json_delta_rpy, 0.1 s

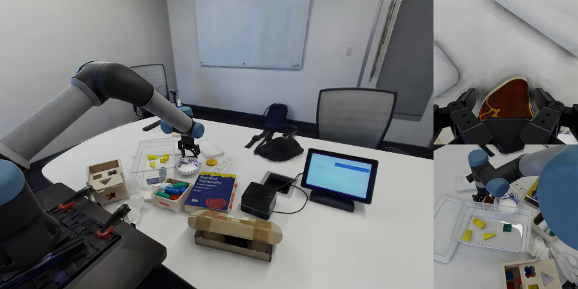R 776 76 13, -1 1 -100, -2 -100 -1, 80. Camera -59 -619 656, 76 46 -47, 50 -86 -3

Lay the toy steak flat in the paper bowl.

{"arm": {"position": {"x": -1.0, "y": 0.0, "z": -0.3}}}
